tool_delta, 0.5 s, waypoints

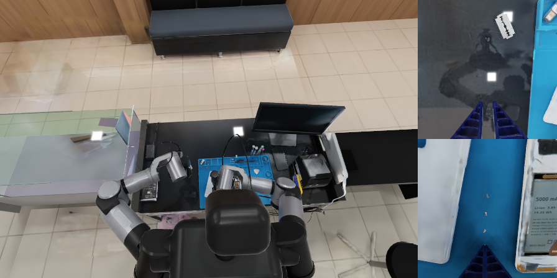R 72 1212 239, 0 100 0, 100 0 5, 1. L -162 1113 322, -1 98 17, 100 0 6, 13. Camera 1225, -1 89 45, 100 1 0

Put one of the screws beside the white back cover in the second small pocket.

R517525463500517500499 L501500499500500500500
